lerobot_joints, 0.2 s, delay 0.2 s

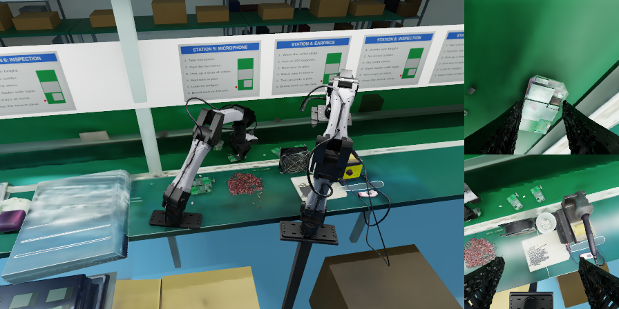R joints -14 77 99 -84 -6 -11, 277 -301 303, 47 0 -88, -2 -100 -1, 94. L joints -27 142 122 -71 0 18, 424 44 6, -2 1 -100, -71 -71 0, 51. Camera -668 -41 902, 77 9 -63, 11 -99 0
{"right_j1.pos": -13.9, "right_j2.pos": 77.0, "right_j3.pos": 98.6, "right_j4.pos": -83.7, "right_j5.pos": -6.2, "right_j6.pos": -11.4, "right_grip.pos": 100, "left_j1.pos": -26.8, "left_j2.pos": 142.3, "left_j3.pos": 122.4, "left_j4.pos": -71.2, "left_j5.pos": -0.2, "left_j6.pos": 18.0, "left_grip.pos": 54}

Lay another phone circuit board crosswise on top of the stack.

{"right_j1.pos": -13.9, "right_j2.pos": 77.0, "right_j3.pos": 98.6, "right_j4.pos": -83.7, "right_j5.pos": -6.2, "right_j6.pos": -11.4, "right_grip.pos": 100, "left_j1.pos": -26.5, "left_j2.pos": 134.0, "left_j3.pos": 116.5, "left_j4.pos": -71.2, "left_j5.pos": 0.0, "left_j6.pos": 6.7, "left_grip.pos": 38}
